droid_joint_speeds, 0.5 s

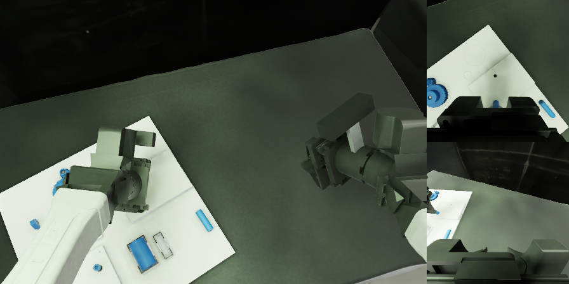R joints -13 73 49 -21 -25 -23, 331 -268 134, 72 27 -64, 35 -94 0, 48. L joints -23 112 81 -38 0 0, 374 90 46, 33 -14 -94, -39 -92 0, 13. Camera 140 -7 754, 41 -12 -90, -29 -96 0

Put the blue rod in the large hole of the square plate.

[0.00, 0.00, 0.00, 0.00, 0.00, 0.00, 0.36, 0.02, -0.29, -0.10, -0.05, -0.02, -0.01, 1.00]
